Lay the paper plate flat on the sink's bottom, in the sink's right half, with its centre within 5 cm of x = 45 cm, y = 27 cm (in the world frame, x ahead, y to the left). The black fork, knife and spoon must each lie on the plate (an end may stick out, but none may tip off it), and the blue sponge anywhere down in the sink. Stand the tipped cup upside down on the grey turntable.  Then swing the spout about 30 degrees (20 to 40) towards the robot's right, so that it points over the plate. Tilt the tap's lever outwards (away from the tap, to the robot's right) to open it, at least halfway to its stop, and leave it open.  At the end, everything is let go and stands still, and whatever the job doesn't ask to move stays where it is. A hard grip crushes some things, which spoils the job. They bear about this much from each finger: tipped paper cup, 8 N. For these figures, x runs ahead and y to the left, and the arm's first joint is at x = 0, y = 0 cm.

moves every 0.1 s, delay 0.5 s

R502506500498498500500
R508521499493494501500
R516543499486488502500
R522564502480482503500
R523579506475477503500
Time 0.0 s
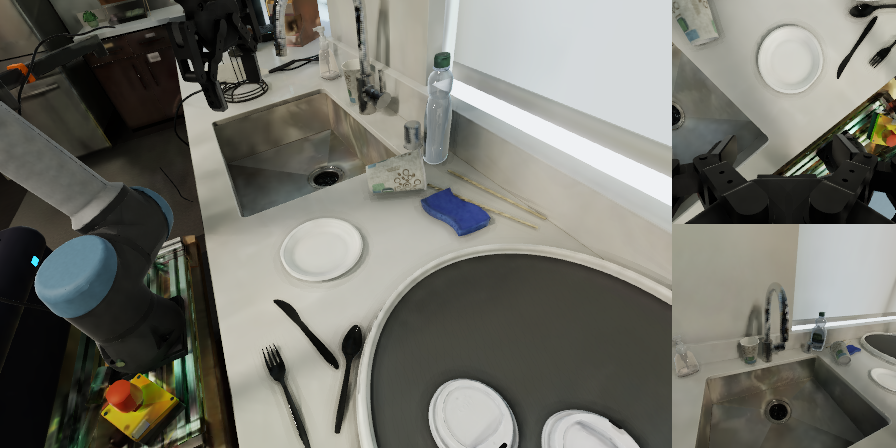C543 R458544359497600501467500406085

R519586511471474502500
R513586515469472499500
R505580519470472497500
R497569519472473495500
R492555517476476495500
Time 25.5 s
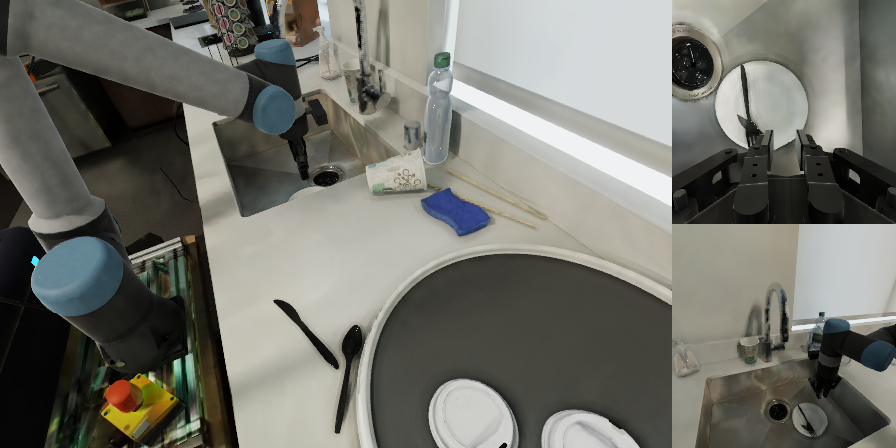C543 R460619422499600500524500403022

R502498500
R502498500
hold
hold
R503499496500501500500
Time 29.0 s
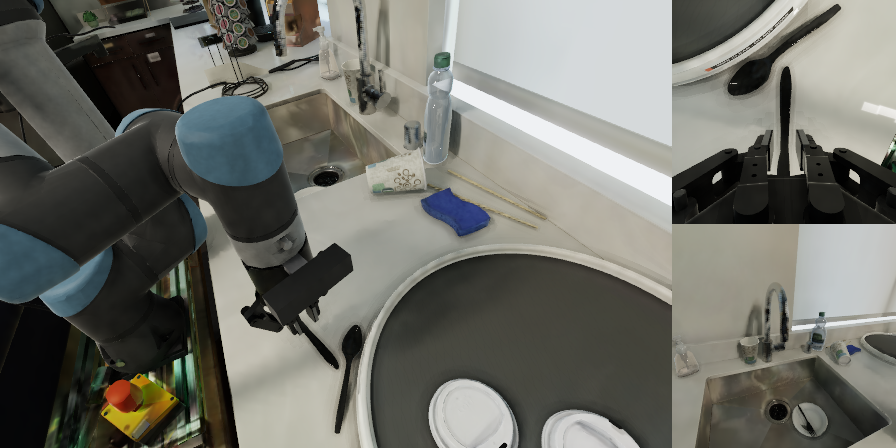C543 R471611307500600500424500435022

R499501500500500500478
R500501500500500500478
R500500500500500500479
R500500500500500500491
R500500500500500500491
R500500500500500500491
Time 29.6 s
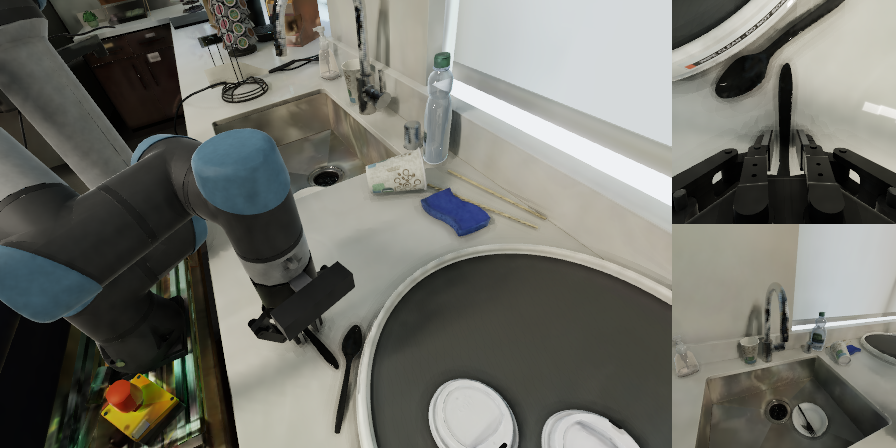C543 R471613307500600500424500435021

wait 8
R500487503
R499474507
R499465519500494500491
R498466530500488500491
R497466542500483500491
R496464548500482499491
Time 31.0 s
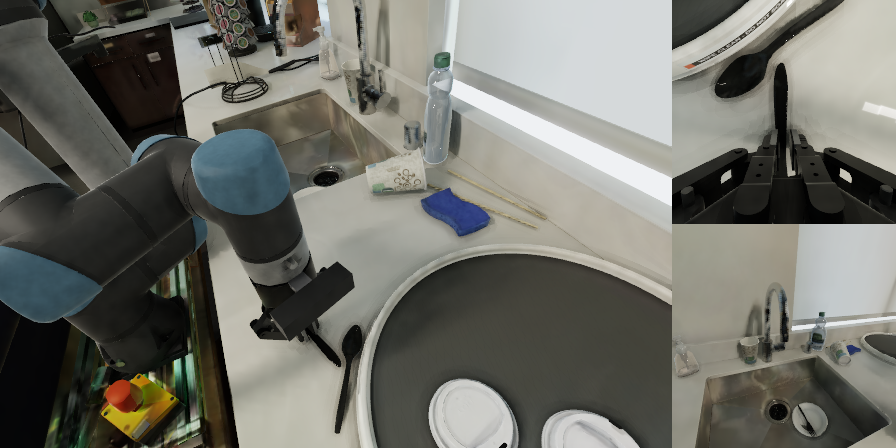C543 R471612307500600500424500435009

R496462551500482499491
R497462552500482499491
R497462551500482500491
R496462552500481500491
R496462551500481499491
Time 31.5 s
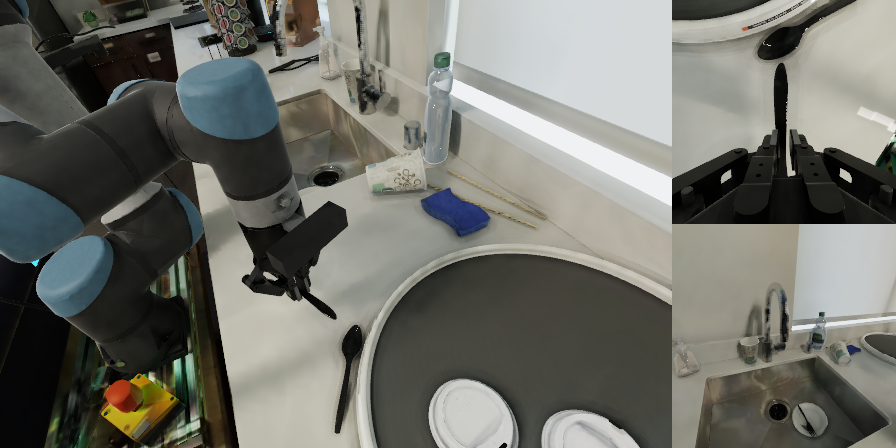C543 R469597321499600501436500423009

R496462552500481499491
R496462552500481499491
R496462552500481500491
R496466547500483499491
R497469543500485499491
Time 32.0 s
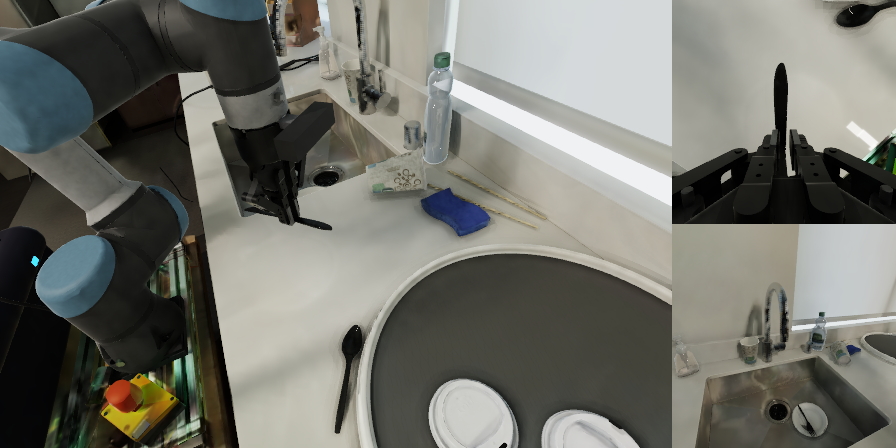C543 R468581344499600501460500408009

R498481526500491499491
R500491512500496500491
hold
hold
hold
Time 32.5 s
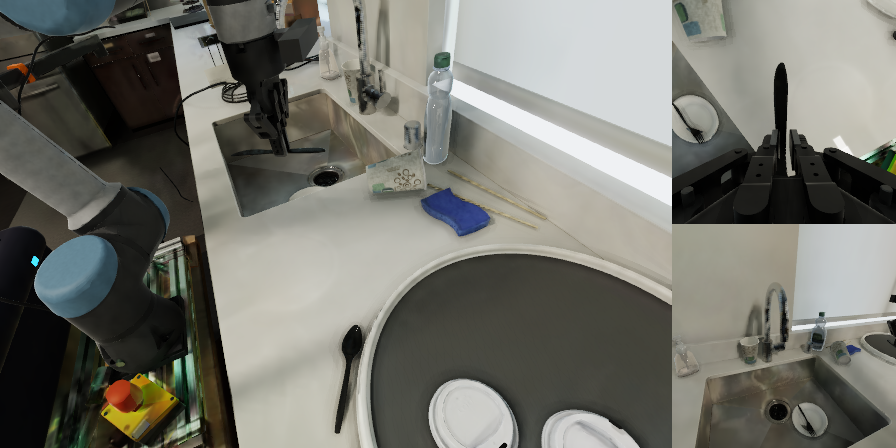C543 R466565366500600501487501401009

R504502503
R511513512500497500491
R521529525500495500491
R528546540500492500491
R530562553500490500491
R525577565500488500491
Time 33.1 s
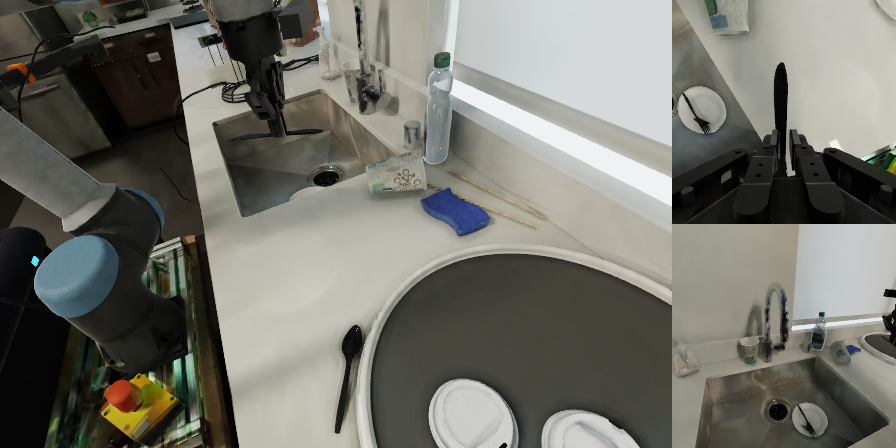C543 R466563369500600500490500400009

R516589574499487500491
R503597578499487500491
R489601578500486500491
R475601573500487500491
R465596565500487500491
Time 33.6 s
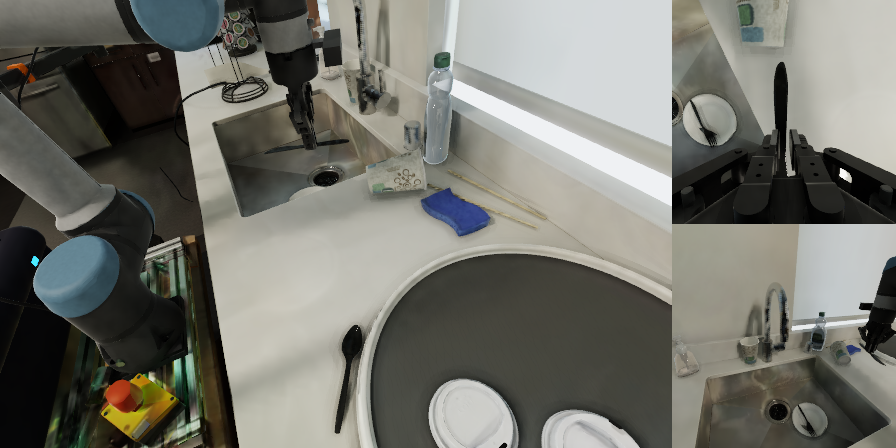C543 R478584388500600501503501400009

R459587554500489500491
R459574541500490501491
R465556529500493501491
R476535516499496501491
R488516507
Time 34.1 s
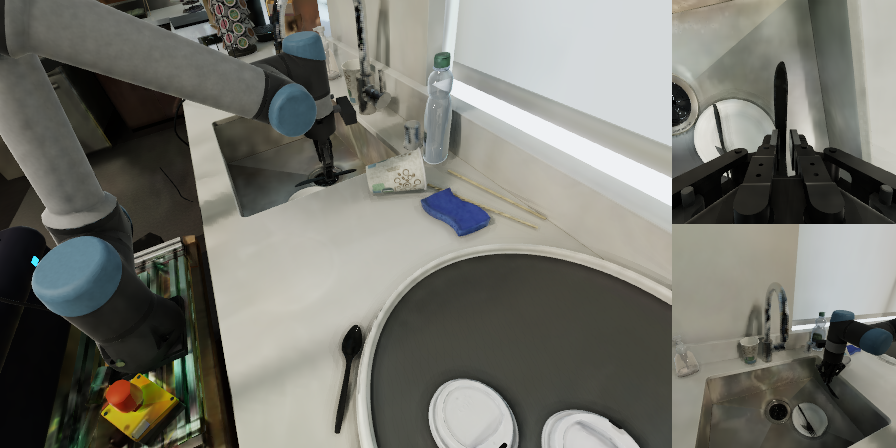C543 R474628422501600500523500403009

R495505501
R499502500
hold
hold
hold
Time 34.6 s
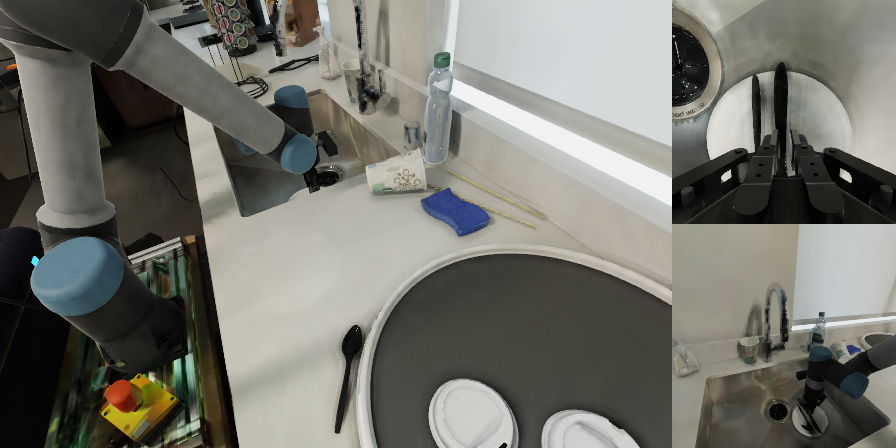C543 R461651434500600500533500406009

hold
R499486498500500500514
R499471497500500500513
R502456487501505499513
R505453477501510499500
R508450465502515498500
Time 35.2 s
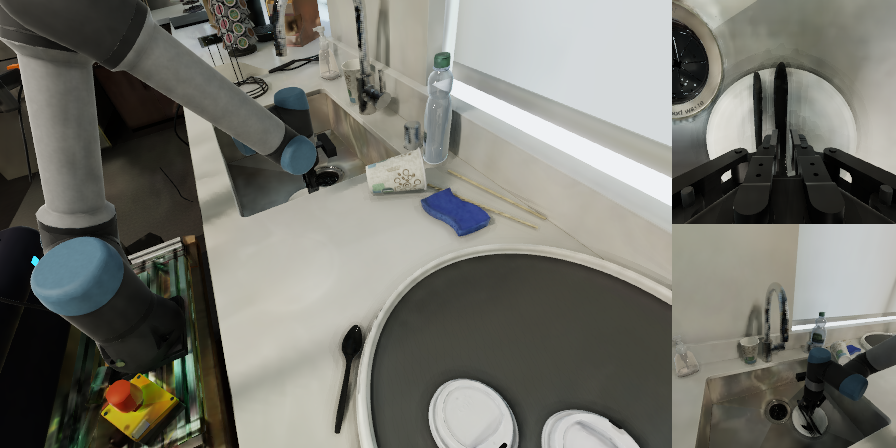C543 R461651434500600500533500406009

R508449460501517499500
R508448456502519499500
R508448455501519499500
R508449455502519498500
R508449455501518498500
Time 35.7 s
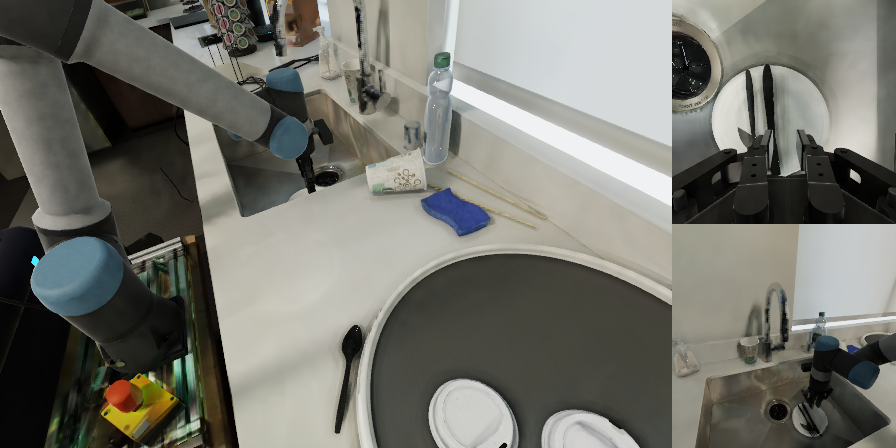C543 R461635427501600500524500403023

R507449455502518499500
R507448455501518499500
R508448455502519499500
R509448456501519498500
R508452459502517498500
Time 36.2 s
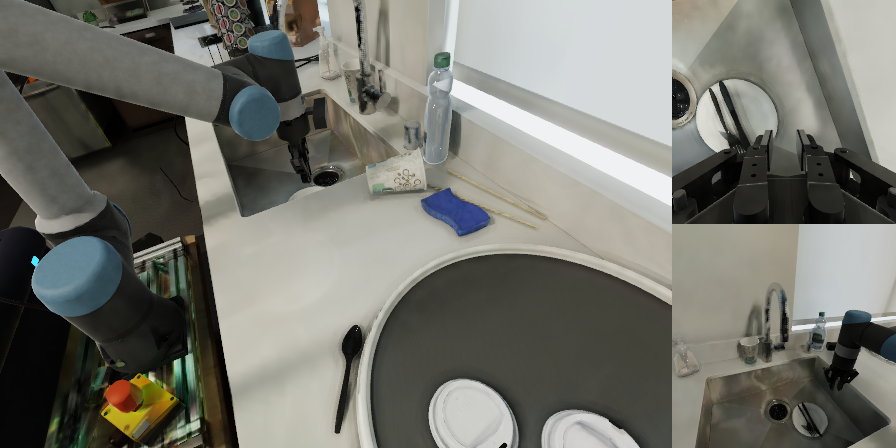C543 R464612408503600502495502400023

R507455462501516498500
R505472477501510499500
R503486490500504500500
R501498499
R501498499
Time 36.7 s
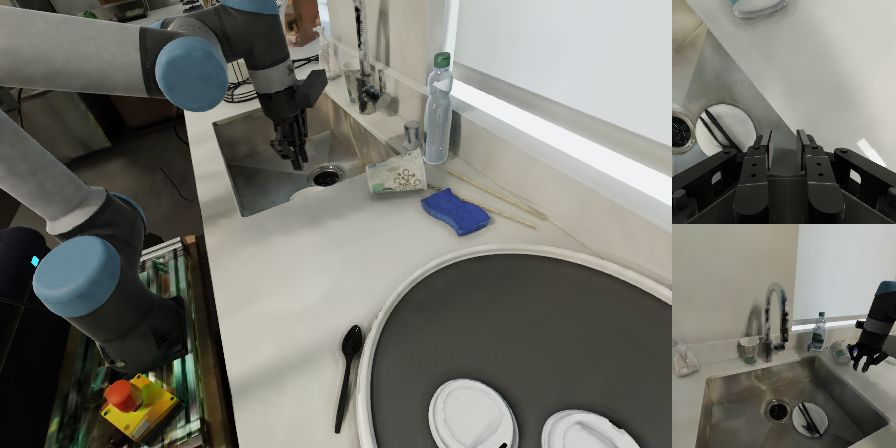C543 R467589388506600503468504406023

R501498499
hold
hold
R504500496500503499500
R512503484501508499500
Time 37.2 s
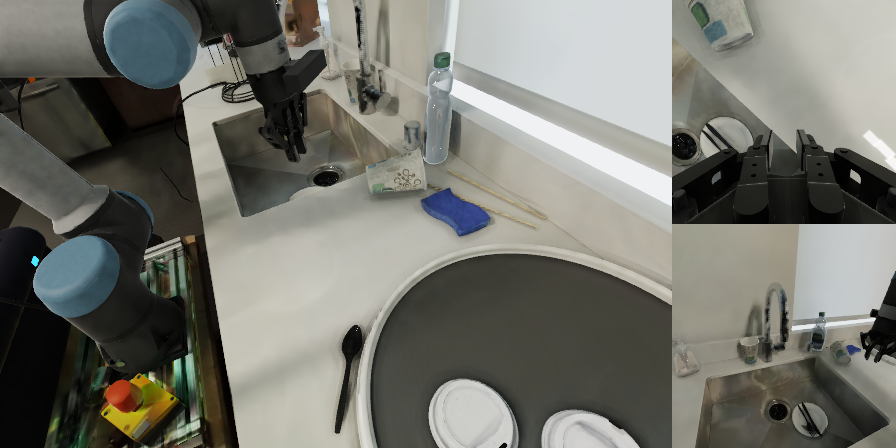C543 R468583382506600503460505408023

R524508467502517499500
R533513448502525499500
R539516431502532499500
R539519415503537499500
R535521403504541498500
R526523394504543498500
R516523390503544498500
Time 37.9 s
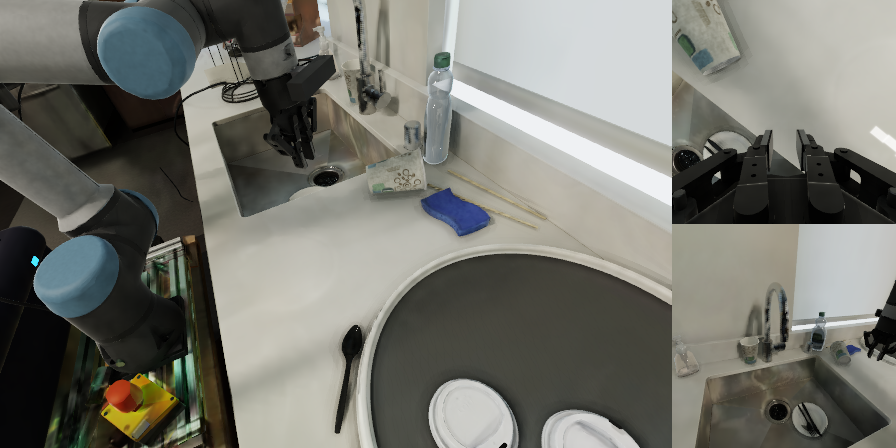C543 R475584372508600503445507417023

R505522391503543498500
R496521398503540497500
R488519409503536497500
R484516423502530498500
R484513442501523499500
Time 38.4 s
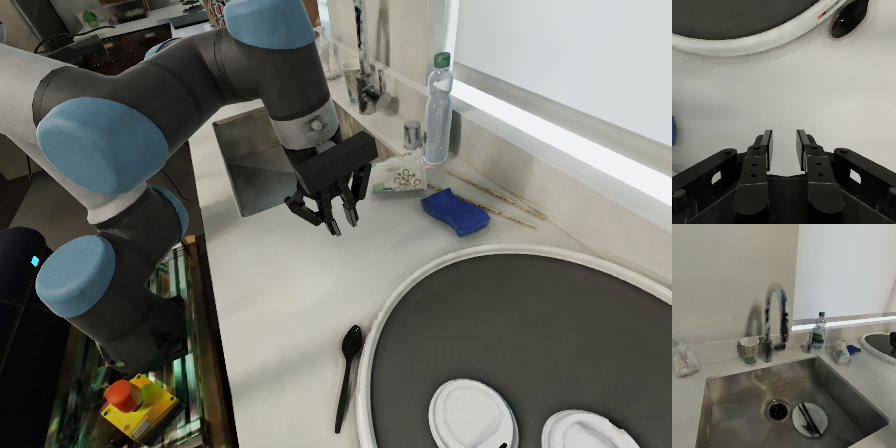C543 R489593328513599501407513466023

R488509465501514500500
R494505486501507500500
R498503497
R499502500
R499502501
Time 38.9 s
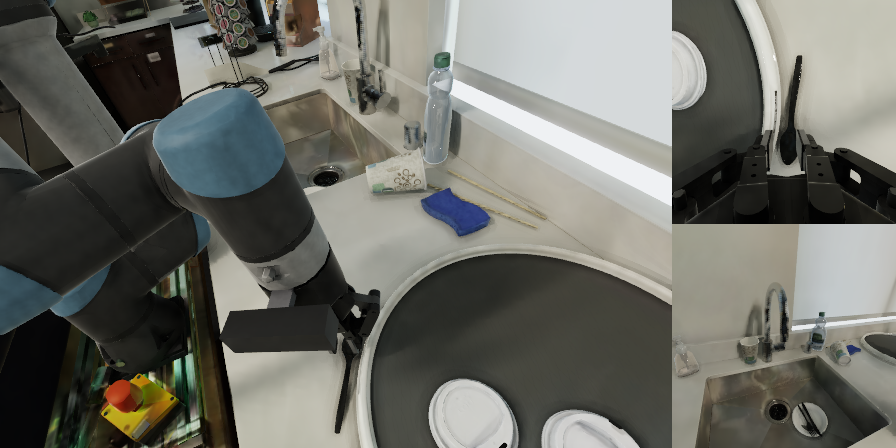C543 R485600289517598496403517519023

R499502501
R499502501
hold
hold
hold
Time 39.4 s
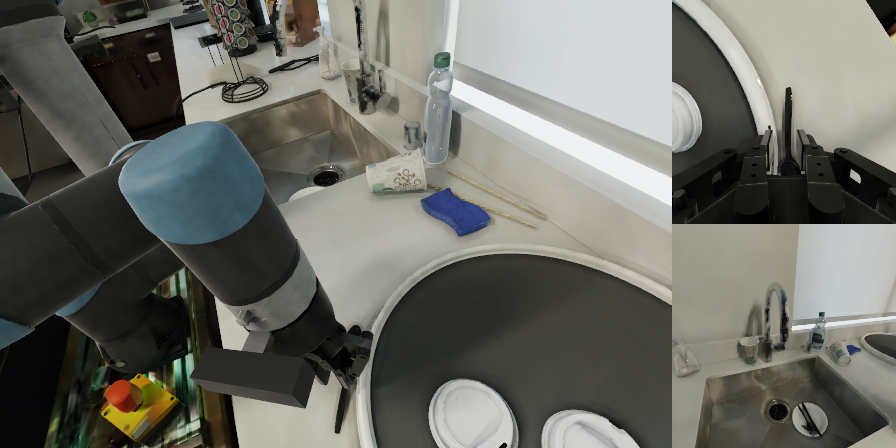C543 R483601285517598496405517525023

hold
R501512499
R501532499
R500541499
R499527500
R499508500
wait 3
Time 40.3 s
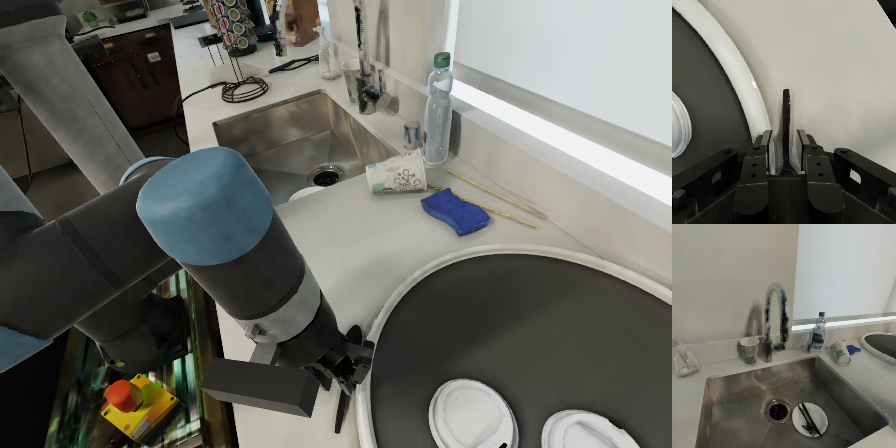C543 R483610285517599496405517525023

R500500499500499500477
R500500499500499500477
R500500499500500500479
R500500500500501500493
R500500500500500500493
R500500500500500500493
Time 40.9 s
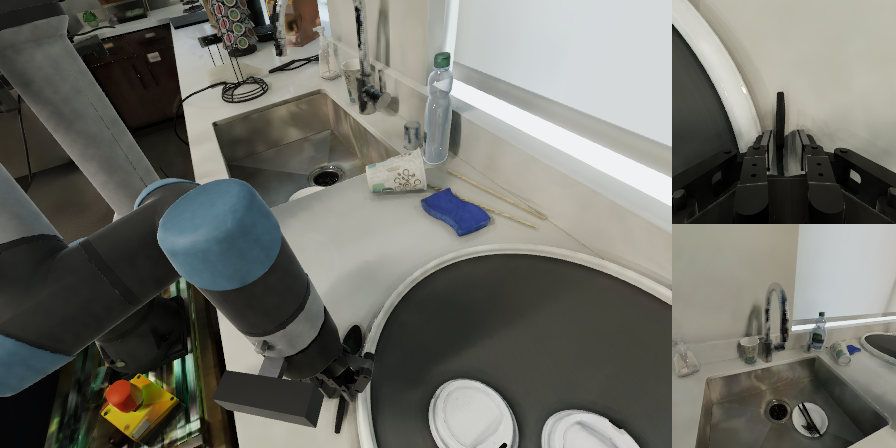C543 R483612285517599496405517525021

hold
hold
hold
hold
hold
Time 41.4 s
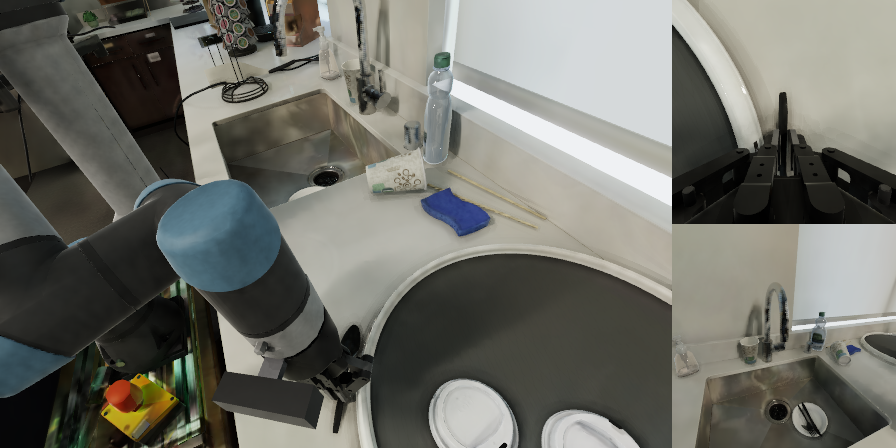C543 R483612285517599496405517524007

R500499500
R500487503
R500475506
R499466520499495500493
R497466533499490500493
R496466546499486500493
R495466550499486500493
R495466553499487501493
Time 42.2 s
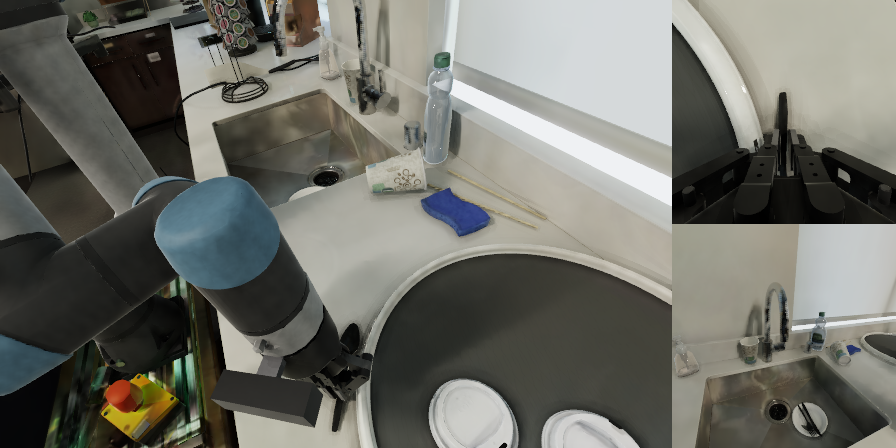C543 R483608286516599496405517525007

R495466553498487501493
R496465552498487501493
R495466553499486500493
R495465553499486500493
R495466553499486500493
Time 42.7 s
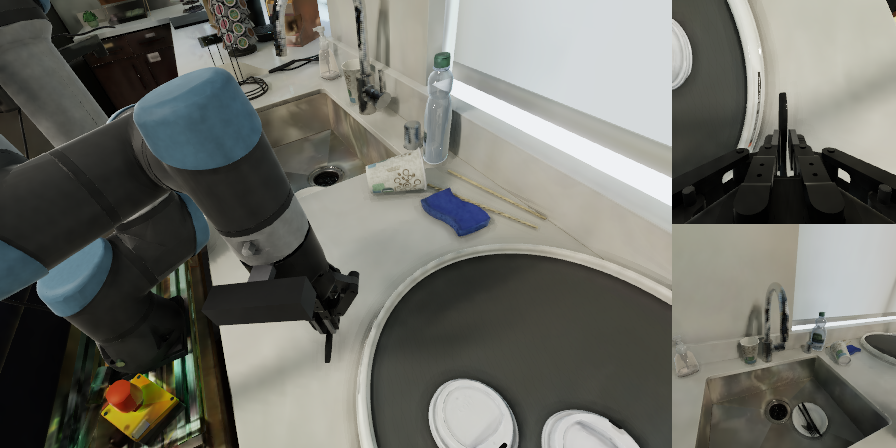C543 R481594305516599498402516507007

R495465553499487500493
R494466553499487501493
R494466553499487501493
R495466553499486501493
R495466553499487500493
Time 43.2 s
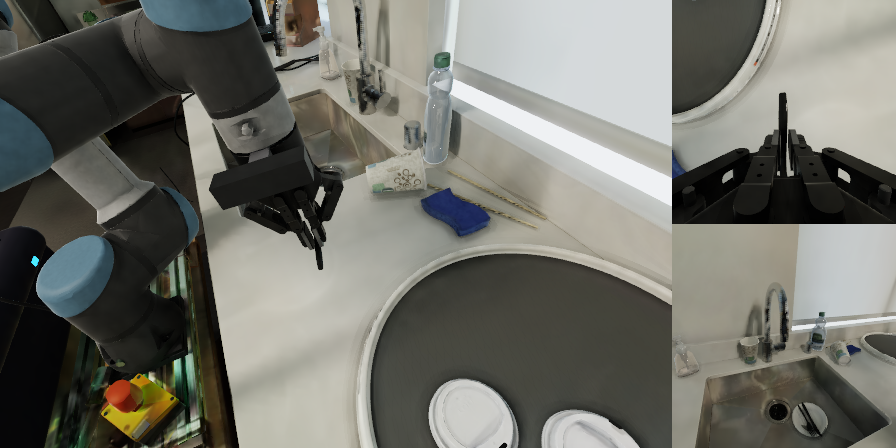C543 R479579328515599500402515486007

R495466553499487500493
R494467553499487500493
R494467553499486501493
R495470549499487501493
R496472544499489501493
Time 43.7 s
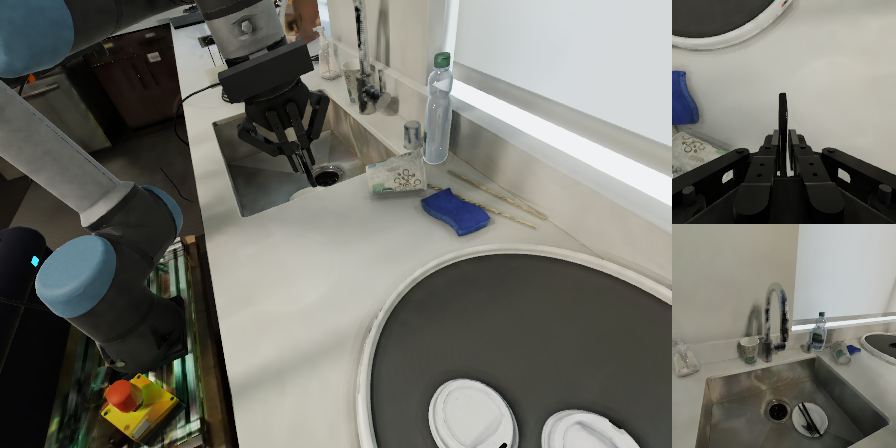C543 R476564352513599501407513466007

R497484526500494500493
R499493512
hold
hold
hold
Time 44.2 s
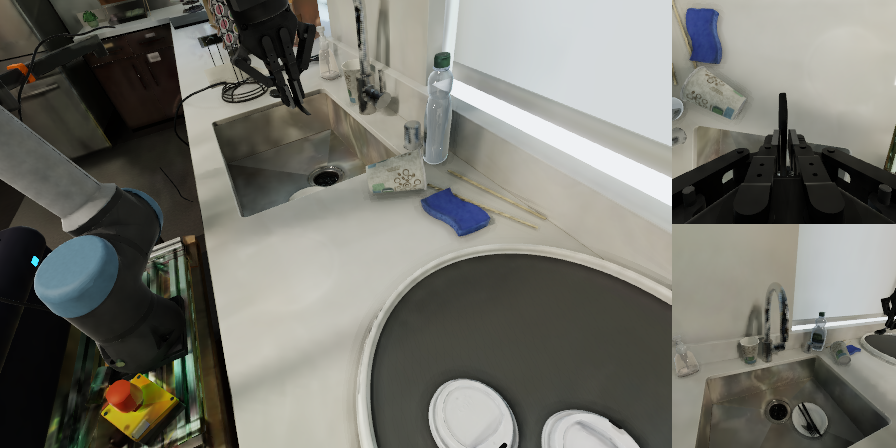C543 R474550375512599502415511448007

R503503504500498500493
R511516512499492500493
R521535525498484501493
R528556538498476502493
R529575550497470503493
R524592559497464503493
R514605565496461503493
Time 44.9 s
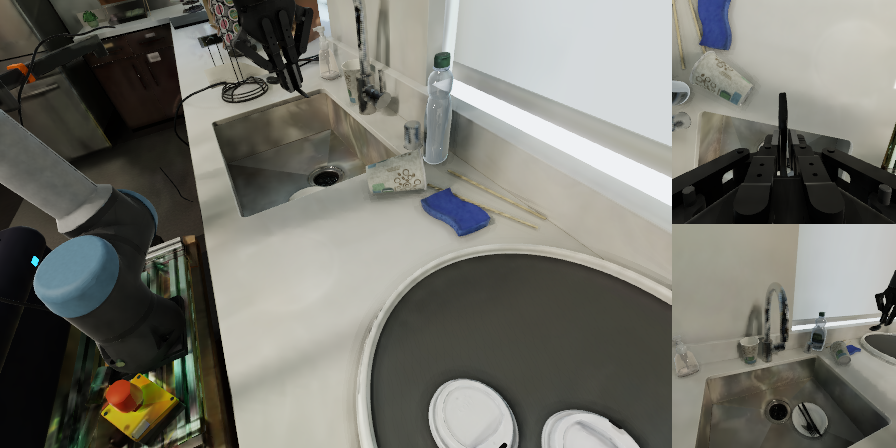C543 R475550379512599503418511444007

R501613566497459503493
R487617564497458503493
R475616559497459503493
R465609551497461503493
R460597540498465503493
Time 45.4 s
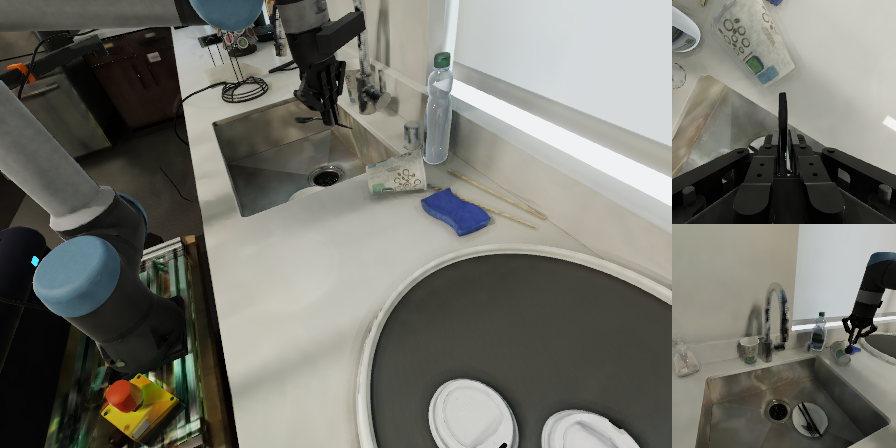C543 R487584401507600503453506412007

R460581529498470502493
R465562519499478502493
R476539511499486501493
R488518504499494501493
R496505501
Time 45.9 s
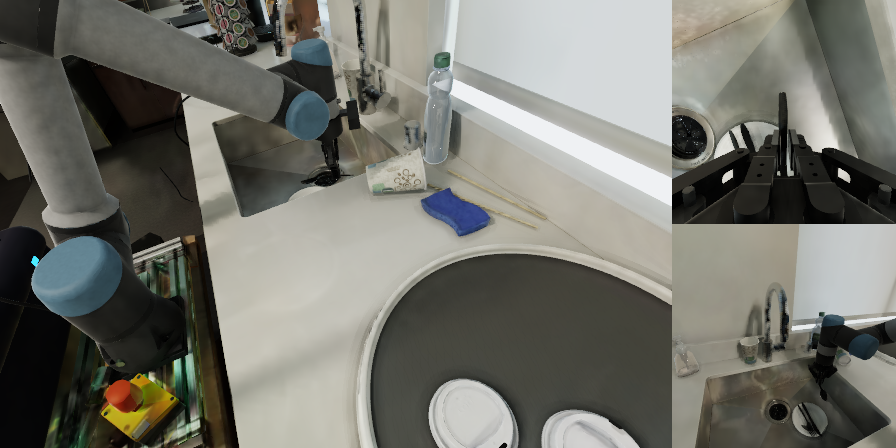C543 R477633426502600501513501401007

R498501500
hold
hold
hold
hold
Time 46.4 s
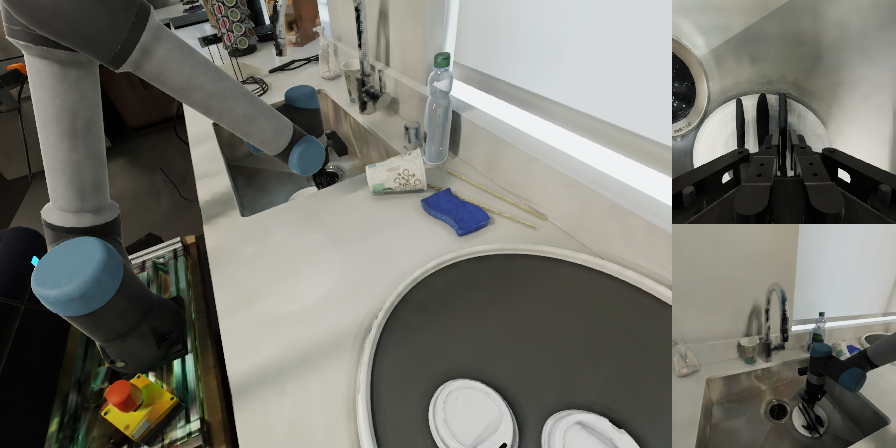C543 R468650432500600500533500406007

R500488499500500500540
R500474499500500500540
R505454495500502499540
R509444492501505499540
R513437488501508498540
R515437487501509498539
R516437486501509497525
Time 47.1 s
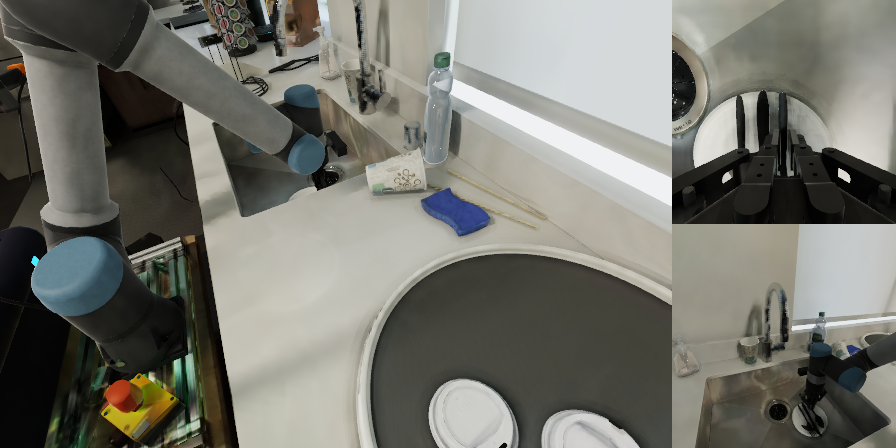C543 R467647431500600500533500406020

R516437486501508497512
R515437485501508497500
R516437485500509498500
R515442486500509498500
R514447487500508498500
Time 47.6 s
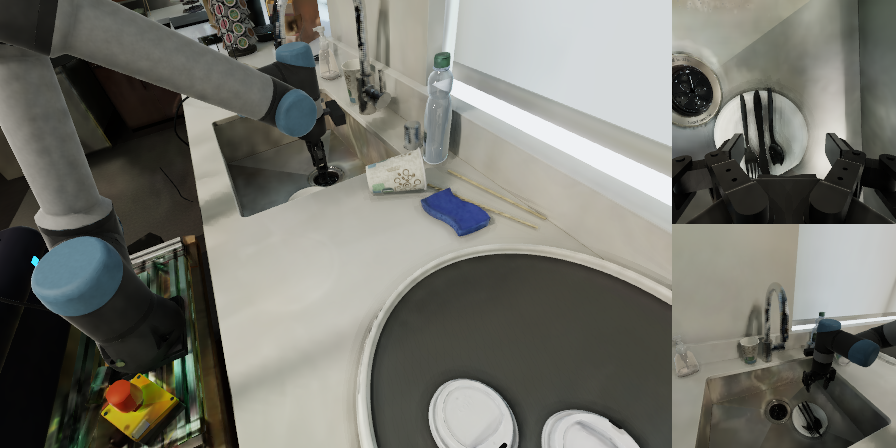C543 R472621427501600500524500403084

R509467492501504498500
R505484495
R502497499
R502497498
R502497499
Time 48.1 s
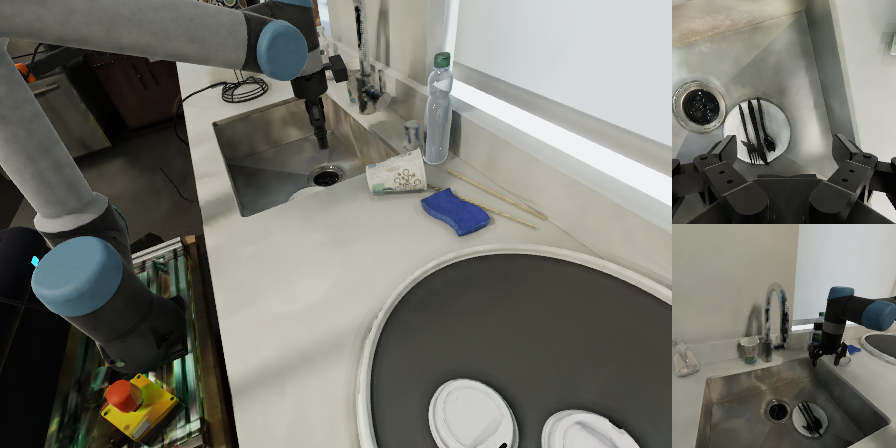C543 R477596421504600500512499401085

R502498499
hold
hold
R520500483500503499500
R559503444500509498500
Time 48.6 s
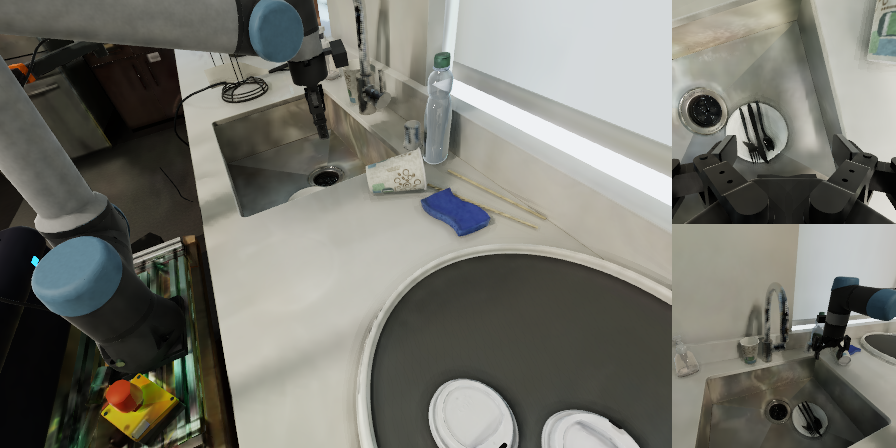C543 R478592420505600500510500401085

R591507403501514497500
R581507404501512497500
R542505445500506499500
R510503485
R500503500
R500502501
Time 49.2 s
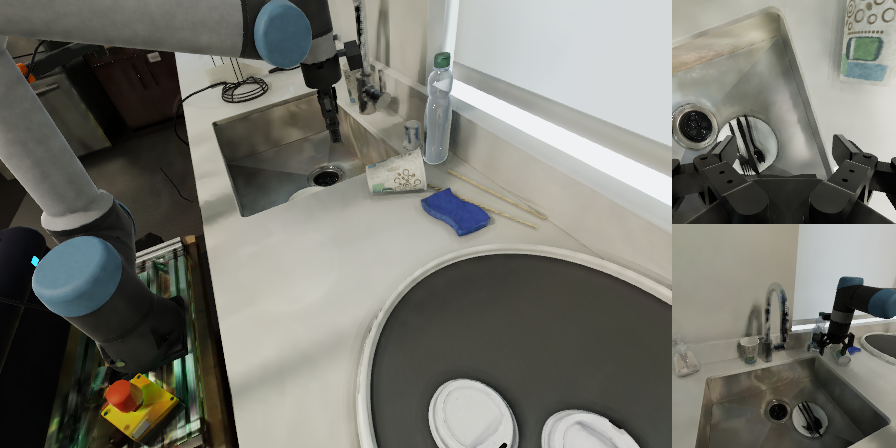C543 R495593403507600500501500400085

R500502501
hold
hold
hold
hold
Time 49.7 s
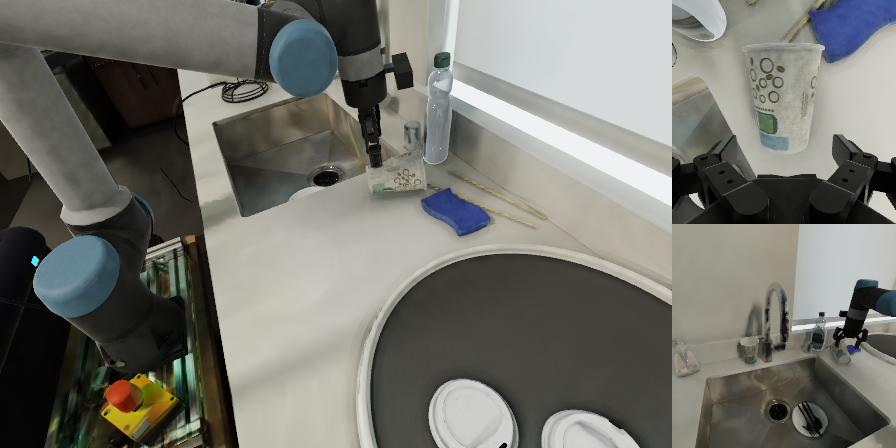C543 R506593389509600500496500400085

R502513500
R505540500
R506565500
R503561499
R501533498
R500509498
R500501498
hold
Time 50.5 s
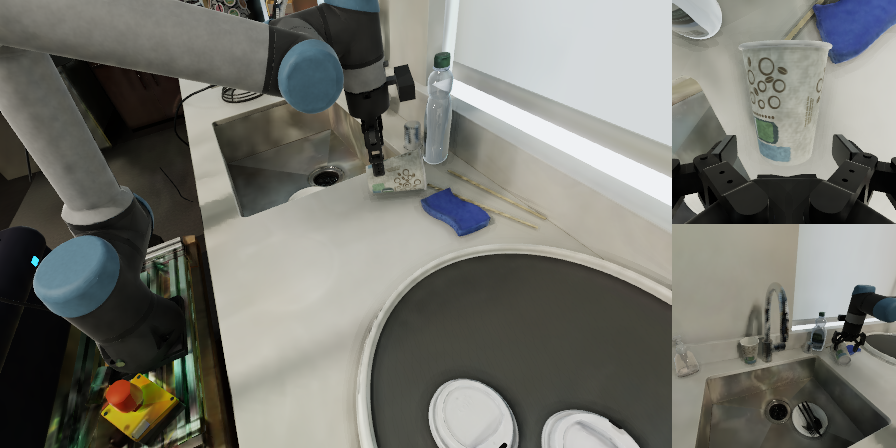C543 R507605389508600500496500400085

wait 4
R500500500500499499477
R500500500500499499477
R500500500500500500478
R500499500500500500494
hold
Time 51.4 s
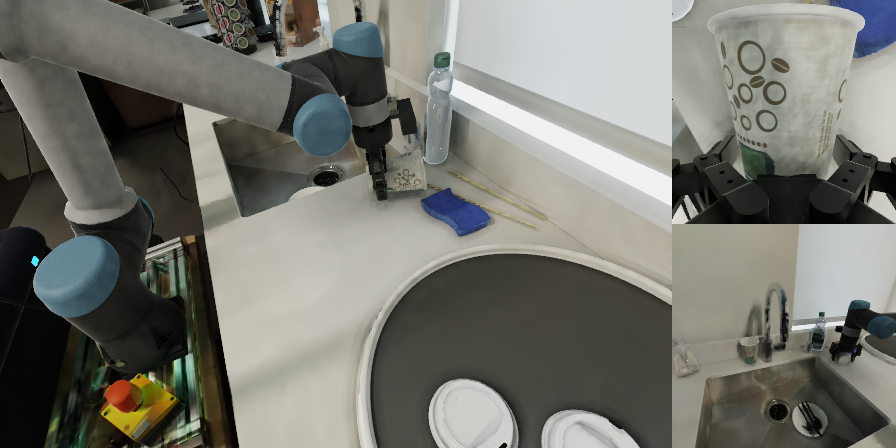C543 R507614389508600500496500400085

hold
hold
hold
hold
hold
